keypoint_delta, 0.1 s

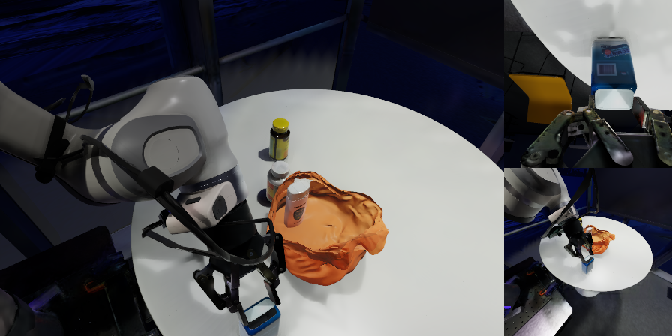R 10 504 197, 33 78 -54, 85 1 53, 52. Camera 617, 0 72 69, 100 0 0

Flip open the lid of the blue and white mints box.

R489522522523468476507468463
